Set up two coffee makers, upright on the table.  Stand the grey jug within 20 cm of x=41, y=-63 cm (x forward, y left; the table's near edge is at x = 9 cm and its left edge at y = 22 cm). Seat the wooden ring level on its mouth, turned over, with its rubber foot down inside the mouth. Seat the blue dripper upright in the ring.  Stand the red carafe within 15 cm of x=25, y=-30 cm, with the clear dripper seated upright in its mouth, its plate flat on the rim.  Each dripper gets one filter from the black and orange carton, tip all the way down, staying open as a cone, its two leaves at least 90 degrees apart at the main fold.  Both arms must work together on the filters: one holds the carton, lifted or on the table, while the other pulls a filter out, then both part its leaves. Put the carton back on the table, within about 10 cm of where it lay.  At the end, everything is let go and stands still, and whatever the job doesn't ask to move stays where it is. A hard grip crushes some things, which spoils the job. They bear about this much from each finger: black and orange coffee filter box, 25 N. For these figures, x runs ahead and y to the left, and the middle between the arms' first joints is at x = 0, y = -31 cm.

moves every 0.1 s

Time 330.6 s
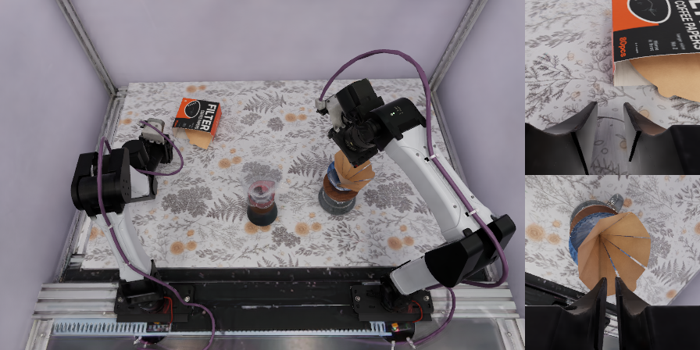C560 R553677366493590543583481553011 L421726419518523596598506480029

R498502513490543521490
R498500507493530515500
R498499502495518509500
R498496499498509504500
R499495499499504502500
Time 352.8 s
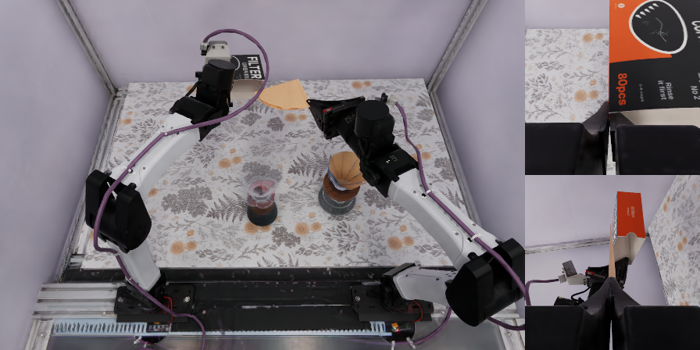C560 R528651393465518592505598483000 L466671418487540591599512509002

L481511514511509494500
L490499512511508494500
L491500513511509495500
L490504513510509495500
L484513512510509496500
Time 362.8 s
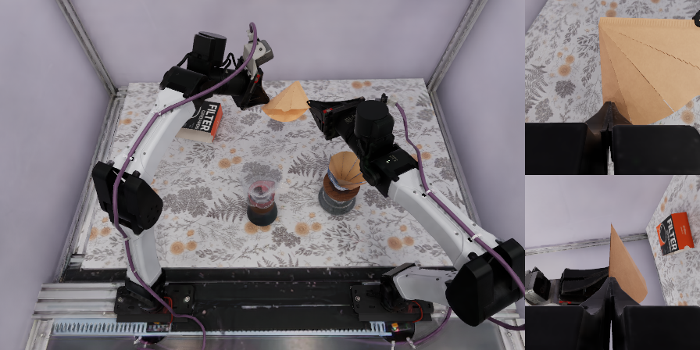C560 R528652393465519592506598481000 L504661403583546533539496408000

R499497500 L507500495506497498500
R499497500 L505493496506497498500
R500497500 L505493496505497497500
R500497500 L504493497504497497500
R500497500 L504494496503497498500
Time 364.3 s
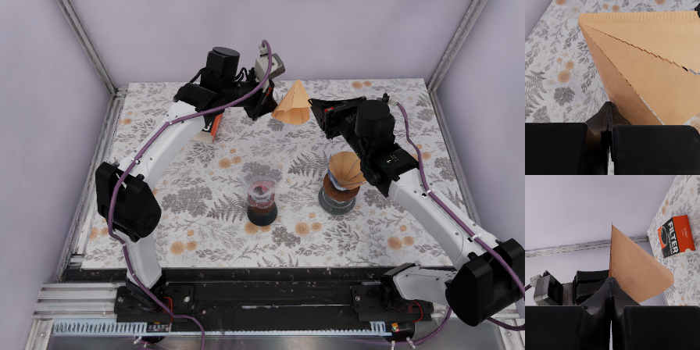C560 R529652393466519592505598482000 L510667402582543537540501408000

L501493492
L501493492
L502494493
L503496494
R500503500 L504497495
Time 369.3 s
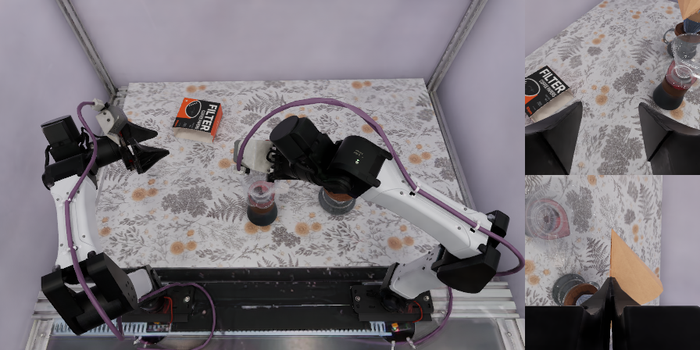C560 R511659357456568559505437577000 L440664374582514555556500417060

R498501487519460460500 L497501503
R497501487519459462500 L499499502
R495502486518458462500 L499497501
R494502485518457463500 L500496500
R494503486516458465500 L500496500
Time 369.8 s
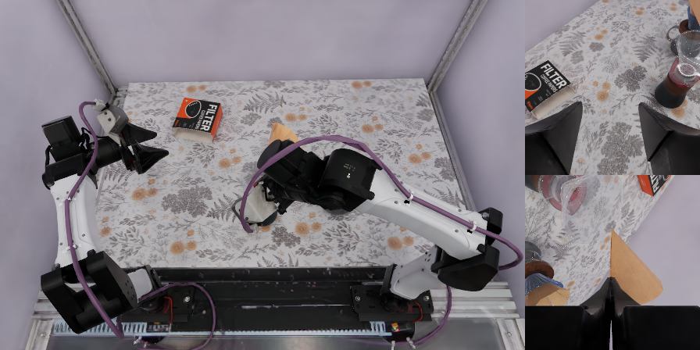C560 R508661349459577549441437550000 L439666374581516556557499418060

R495503488515460467500 L500496500
R498500494512472477500 L501496500
R500498498508483486500 L501496500
R501497501505492493500 L501496500
R502496503503497496500 L501496500
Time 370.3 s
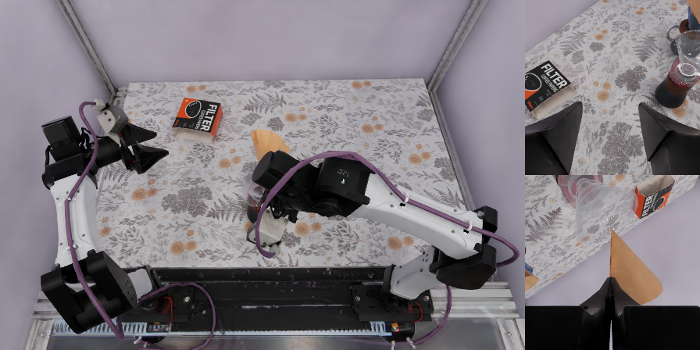C560 R506662347463581545417449523000 L439666374581516556557499418060

R502496503503499498500 L501496500
R502496504 L501496500
R502497503 L501497500
R502497502 L501498500
R501498502
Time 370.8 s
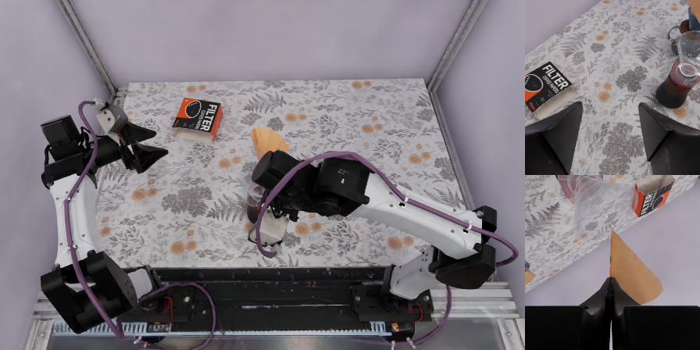C560 R507662347464581546416451521000 L439665374581516556557500418060

R501498501
hold
hold
hold
hold
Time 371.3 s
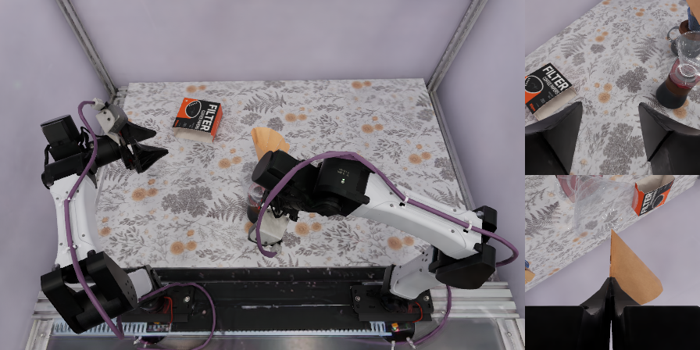C560 R507661347464581547416451521000 L439665374581515556557501418060

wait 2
R499511498498502502500
R498522496498503503500
R498533496498503503500
R498538496498503503500
R496532498499502504500
R494525500500502506500
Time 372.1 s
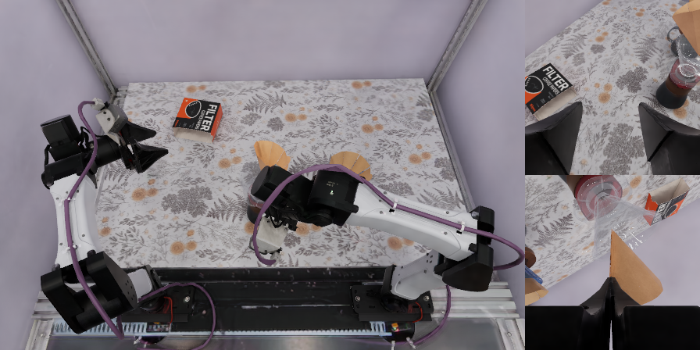C560 R508674347467583545415453524000 L439665374582515556556501417060

R494518500501501506500
R495515499501501505500
R496513499501501505500
R497512498500501504500
R498511498500501504500
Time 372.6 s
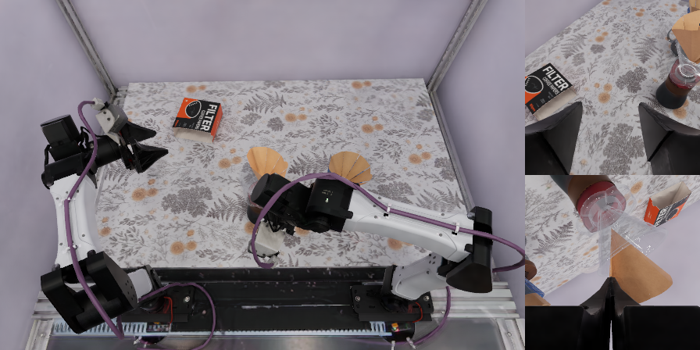C560 R507679347466582546416451524000 L439665374582515556556501417060

R499510498500501503500
R499510498500501503500
R500511498500501503500
R500512498
R500510497
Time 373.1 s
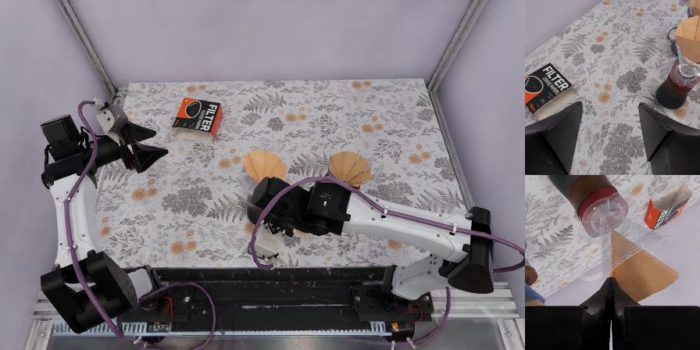C560 R506682347465581547416450524000 L439665374582515556556501417060

R500507497
R500506497
R501506497
R501506497
R501506497
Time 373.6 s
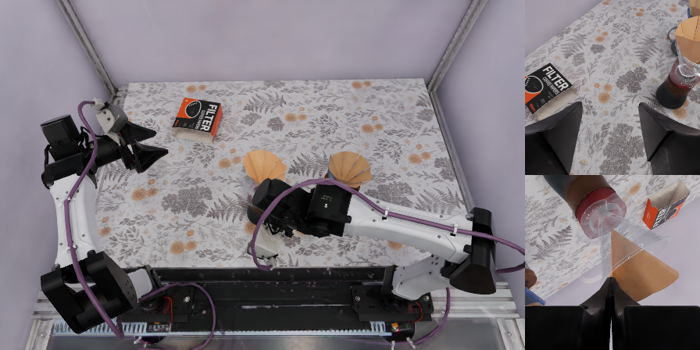C560 R506682347463580548418448523000 L439665374582515556556501417060

R501505497
R501505497
R501505497
R502505497
R502504498
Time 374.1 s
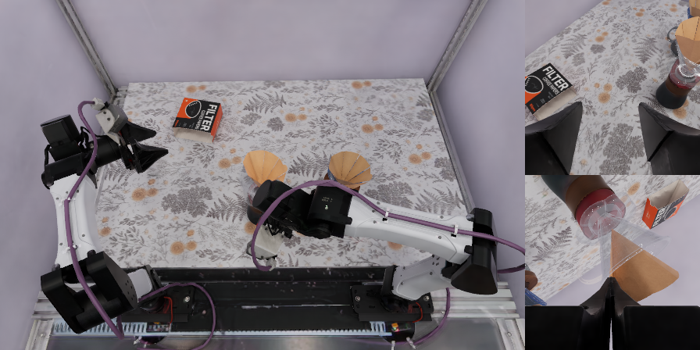C560 R506683347463579548419447524000 L439665374582515556556501417060

R502504498
R502504498
R502503498
R502503499
R502503499
R502503499
R502503499
R501503499
R501503499
R501502499
R501502499
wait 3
R501502499499500499514
R503503498499500499510
R503503499499500500509
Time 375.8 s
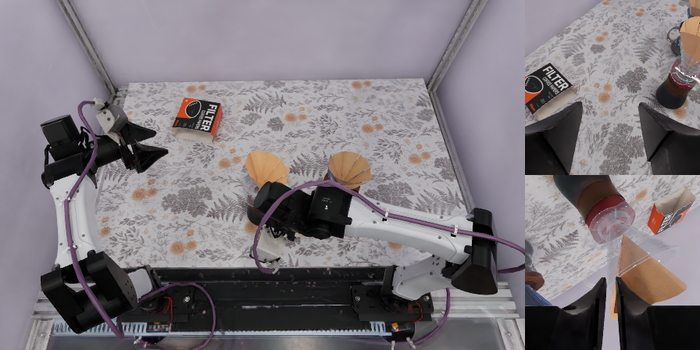C560 R507685345465582545417451525012 L439665374582515556556501417060

R499497503
R501489499502501502500
R502482494503501502500
R504475489503501502500
R504466487503502503500
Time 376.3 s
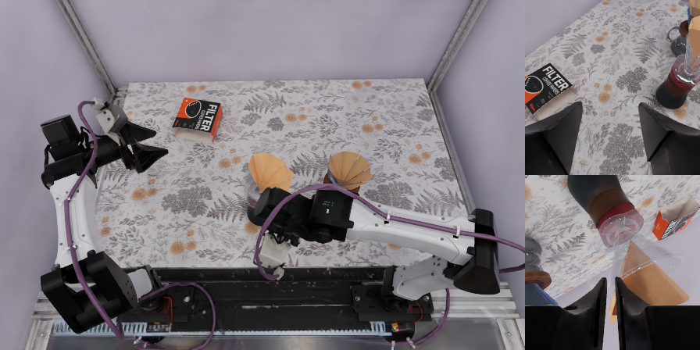C560 R509686341468585542414456524011 L439665374582515556556501417060

R500455494500511510500
R496445501498520517500
R492448513493532523500
R488459520489540525500
R487470525485545526500
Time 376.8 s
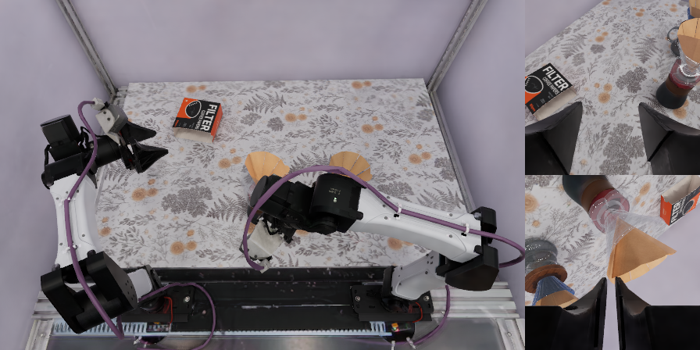C560 R508673340466585540430449550011 L439665374582515556556501417060

R487474528483548527500
R487474527483549529500
R486473525483549530500
R486477525483549530500
R485480525483550529500
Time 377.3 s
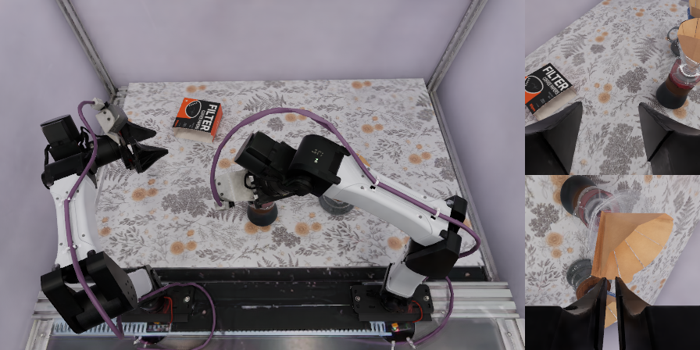C560 R505669346467587538477454586011 L439665374582515556556501417060

R484483526483550529500
R483485526483550528500
R483487526484550528500
R483488527484550527500
R483489526485548526490
